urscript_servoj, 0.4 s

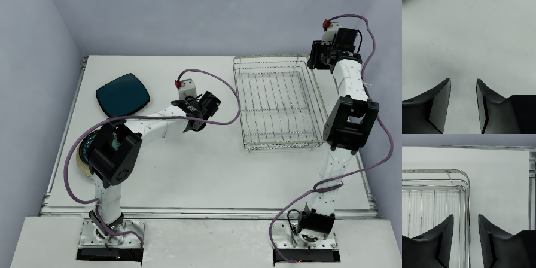R joints -13 135 123 -27 -15 -8, 618 -408 145, 78 8 -62, 6 -100 -5, 32. L joints -42 112 81 -34 -42 -51, 383 85 99, 69 29 -66, 34 -94 -6, 34. Camera -164 16 962, 49 1 -87, 1 -100 0
servoj([-0.2314, 2.3593, 2.1485, -0.4709, -0.2617, -0.1378]) # right
rq_move(161) # right
servoj([-0.7388, 1.9496, 1.4056, -0.5897, -0.7410, -0.8895]) # left
rq_move(155) # left

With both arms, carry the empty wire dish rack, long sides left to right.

rq_move(160) # right
servoj([-0.9094, 2.0362, 1.6428, -0.8127, -0.8209, -0.9834]) # left
rq_move(153) # left
